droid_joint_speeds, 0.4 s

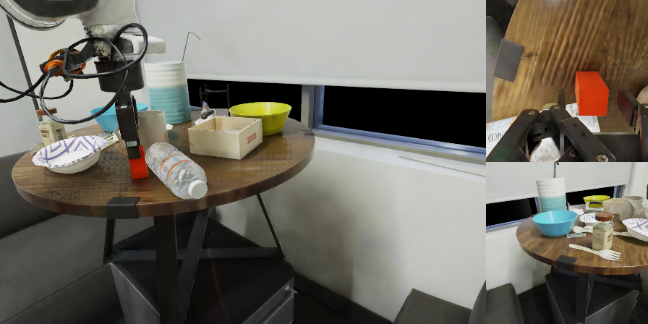R joints -19 -21 5 -144 0 121 22, 397 -100 57, -1 0 -100, 58 81 0, 58. Camera 93 -595 238, 74 56 -37, 59 -81 -5

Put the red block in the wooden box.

[0.00, -0.01, -0.01, -0.01, 0.01, 0.01, -0.01, 0.80]
